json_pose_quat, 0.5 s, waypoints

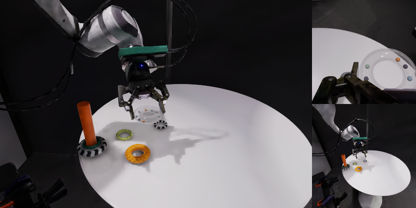R 519 -106 204, -34 -71 -62, -91 42 1, 86. Camera 186 -486 525, 60 63 -49, 72 -69 -1
{"arm": {"position": [0.519, -0.106, 0.204], "rotation": [0.370, 0.486, -0.758, 0.229], "gripper": 0.086}}

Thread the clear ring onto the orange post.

{"arm": {"position": [0.460, 0.044, 0.234], "rotation": [0.321, 0.616, -0.655, 0.297], "gripper": 0.046}}
